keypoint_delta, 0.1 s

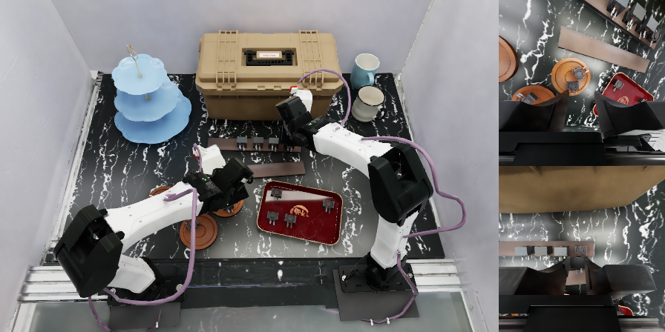R 128 862 591, -1 73 68, 100 4 -3, 30. L -56 860 395, 0 80 60, 92 -24 31, 54. Camera 946, 0 87 49, 100 0 0

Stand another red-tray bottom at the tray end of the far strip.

R500507501518503498496499499 L500501501498501501489500497
